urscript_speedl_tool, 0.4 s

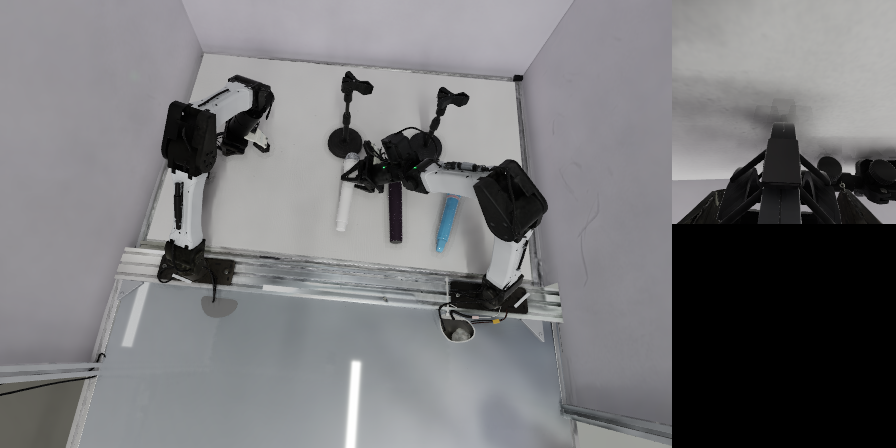R 47 907 478, -83 55 11, -54 -84 7, 34. L -319 940 618, -57 82 -1, -3 -4 -100, 69. Camera 986, 1 94 35, 100 -1 0

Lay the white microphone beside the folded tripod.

speedl(in_tool([0.000, 0.000, 0.000, 0.00, 0.00, 0.00]), a=5) # right
rq_move(255) # right
speedl(in_tool([0.024, 0.019, -0.166, 0.06, 0.20, -0.33]), a=5) # left
rq_move(70) # left
